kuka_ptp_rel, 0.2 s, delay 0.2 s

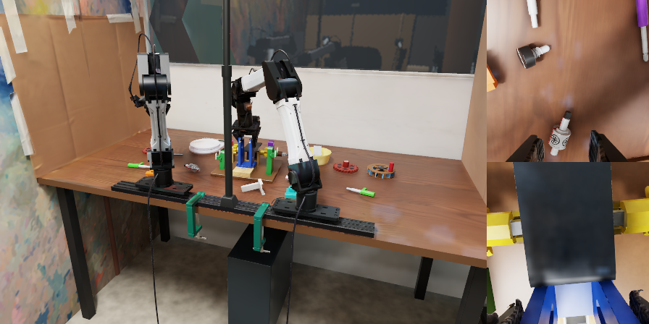R joints 48 117 97 -59 11 46, 319 51 121, 26 -1 -96, 0 -100 1, 54. L joints 32 71 68 -72 0 -60, 204 381 207, 20 14 -97, 98 4 21, 30. Camera -982 -405 575, 88 32 -36, 34 -94 0

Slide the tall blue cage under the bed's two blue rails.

R: PTP_REL {A1 0.43, A2 -0.18, A3 -0.57, A4 -0.44, A5 -0.39, A6 0.06}
R: GRIP(19.1)
L: PTP_REL {A1 -5.15, A2 -3.89, A3 -3.83, A4 -0.43, A5 0.31, A6 4.92}
L: GRIP(29.9)
